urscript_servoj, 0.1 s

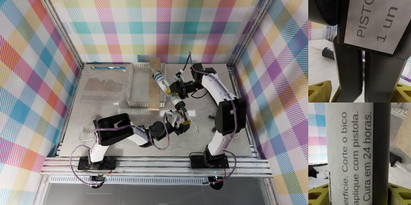R joints 11 100 83 -67 -69 0, 299 -90 244, -13 93 -35, 17 -33 -93, 49. L joints -72 117 46 72 -14 -12, 200 -173 165, 54 -84 3, -82 -52 24, 59. Camera -189 -9 980, 51 0 -86, -1 -100 -1
servoj([0.1941, 1.7409, 1.4570, -1.1754, -1.2079, -0.0031]) # right
rq_move(130) # right
servoj([-1.2569, 2.0365, 0.8108, 1.2636, -0.2496, -0.2177]) # left
rq_move(104) # left

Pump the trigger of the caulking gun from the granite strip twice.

servoj([0.1944, 1.7479, 1.4649, -1.1677, -1.2313, -0.0096]) # right
rq_move(238) # right
servoj([-1.2310, 2.0417, 0.8015, 1.2794, -0.2444, -0.1238]) # left
rq_move(20) # left
